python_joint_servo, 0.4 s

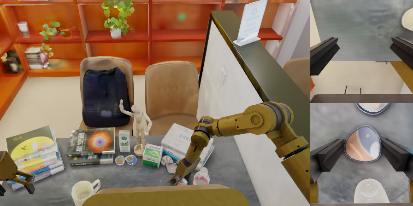R joints -161 -98 117 -68 141 39 27, 485 -142 8, 15 9 -98, 55 -84 0, 67. L joints 33 49 -63 -114 -77 134 -69, 357 482 191, 2 -2 -100, 2 -100 2, 91. Camera -111 15 1014, 76 -4 -65, -5 -100 1
right.servo_j([-2.809, -1.704, 2.038, -1.190, 2.462, 0.679, 0.465])
right.gripper.move(0.067)
left.servo_j([0.578, 0.852, -1.095, -1.982, -1.344, 2.339, -1.209])
left.gripper.move(0.091)

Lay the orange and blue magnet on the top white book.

right.servo_j([-2.783, -1.696, 2.047, -1.202, 2.471, 0.694, 0.463])
right.gripper.move(0.059)
